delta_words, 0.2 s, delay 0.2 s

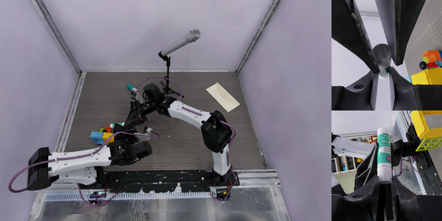R -163 734 358, -90 30 -32, 25 95 17, 19. L -206 742 349, -23 22 95, 21 96 -17, 18. Camera 951, 2 86 51, 100 -2 0

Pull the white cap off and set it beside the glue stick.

R right 31 up 24 away 9 tipnear 3 ccw 3 tipleft 1 close 19 L left 29 up 4 near 4 tipnear 1 ccw 2 tipleft 7 close 18
